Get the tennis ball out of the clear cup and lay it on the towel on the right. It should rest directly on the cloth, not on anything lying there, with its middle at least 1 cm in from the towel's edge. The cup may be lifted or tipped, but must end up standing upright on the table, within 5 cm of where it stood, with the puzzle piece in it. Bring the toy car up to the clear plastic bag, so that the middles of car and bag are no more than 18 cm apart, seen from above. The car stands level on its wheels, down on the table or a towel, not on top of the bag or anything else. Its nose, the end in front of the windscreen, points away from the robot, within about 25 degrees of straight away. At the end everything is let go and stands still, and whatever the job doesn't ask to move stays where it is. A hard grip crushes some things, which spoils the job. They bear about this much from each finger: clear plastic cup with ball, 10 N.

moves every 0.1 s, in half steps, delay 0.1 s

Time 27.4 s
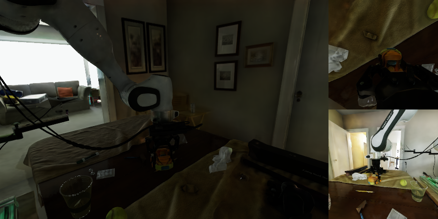C514 R497596406501600500401501484066e415461356

R510502578498546501490
R510504591500550503490
R513506601498552501490
R513506579500540500490
R514512580500540500490
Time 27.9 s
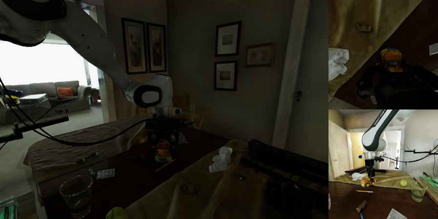C514 R497596419501600500400501508066e414466363

R515514582500544500490
R514510570498538501490
R513514579498538501490
R513518586498540501490
R513516579501536502490
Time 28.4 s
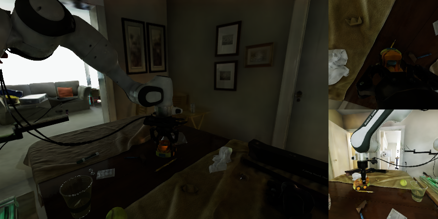C514 R499599434501600499406501533066e415476370

R513520586500540500490
R514522590501542502490
R513520579501538502490
R517522583501540502490
R518522582501540502490
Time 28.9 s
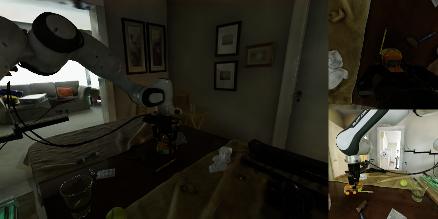C514 R499602448501600499415501553066e416486376

R518518575501536502490
R517522568501532502490
R515524559501530502490
R512518544501524502490
R511520534501516502490
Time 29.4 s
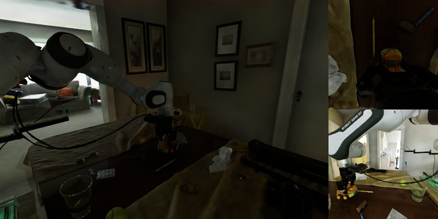C514 R500606457501600499426502567066e419496380

R508520527501510502490
R507518522502506503490
R505512516502504503490
R504510515502504503490
R504510512502504503490
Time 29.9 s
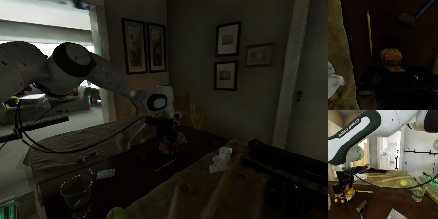C514 R501611460502600498429503570066e421502381

R501510512502504503490
R500514510504504505490
R500510510504504505490
R503506510502504503490
R502504509
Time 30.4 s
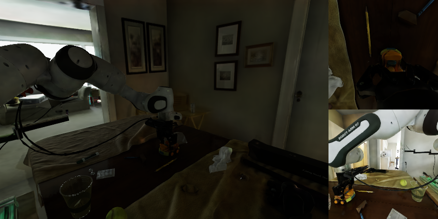C514 R501613460502600498429502570066e422504381

R501504507
R499504506
R500504503
R500504503
R501504502501502502523
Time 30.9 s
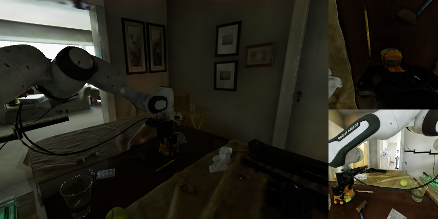C514 R502613461501600499430502571066e422505381

R501504502501502502523
R500504500500500500523
R498502501500500500517
R500494503500500500508
R501490504
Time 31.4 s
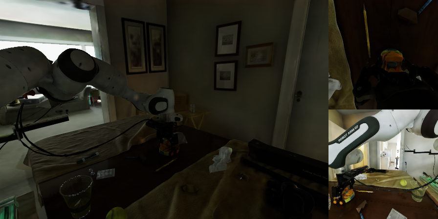C514 R502615461500600499430501571088e423506381

R500490503
R500492500
R500496497
R499496496
R499496496
R499496496
R498496497
R498496497
R498496497
R498498497
hold
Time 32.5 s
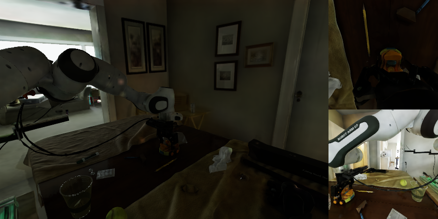C514 R502614462500600499430501572088e423506381

R499500496
R499500496
R499500496
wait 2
R499478498
R500458500
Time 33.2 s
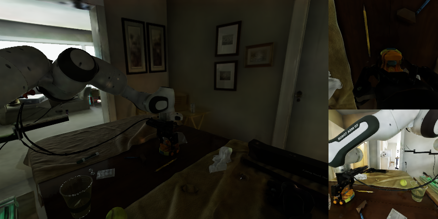C514 R502613461500600499430501572088e423505381

R500424500
R500398497
R499382496
R499378493
R498398491
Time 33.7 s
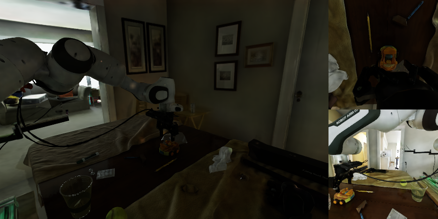C514 R502599462500600500430500571088e422499380

R498418491
R498456491
R501482492
R502500493
R504506495
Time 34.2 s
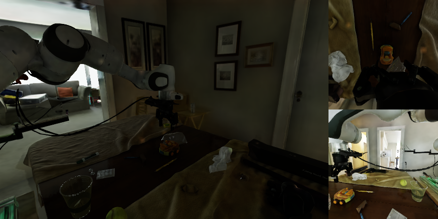C514 R501585462499600500430499571088e421491377

R505506496
R506504498
R504502499
R506502501
R506502501
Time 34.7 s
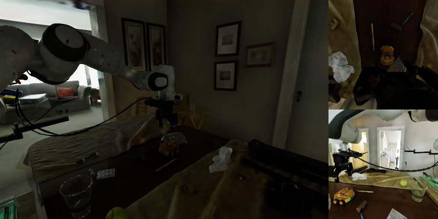C514 R501586461500600499430500572088e420491377

R504504502
R504504502
R504504502
R504504502
R502502503
R502500503
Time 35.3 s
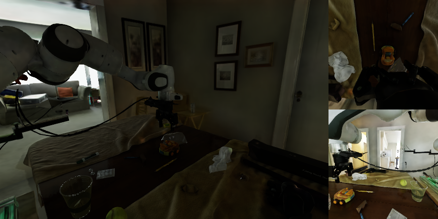C514 R501586461500600498430501572088e420491378

R502500506
R502500506
R504500505
R504500505
R504500505
R502500503
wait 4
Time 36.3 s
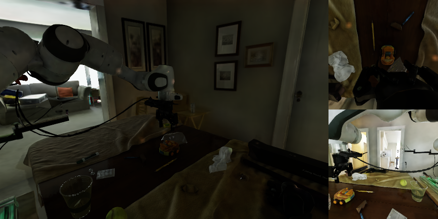C514 R502586461501600499430501571088e420491378

hold
hold
hold
hold
hold
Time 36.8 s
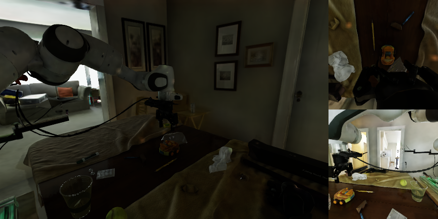C514 R502586461501600499430501571088e420492378

hold
hold
hold
hold
hold
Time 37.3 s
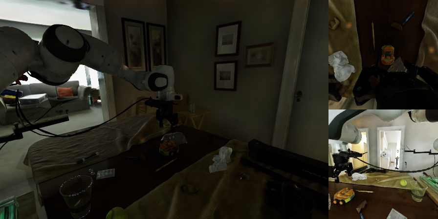C514 R502586461501600499430501572088e420492378

done
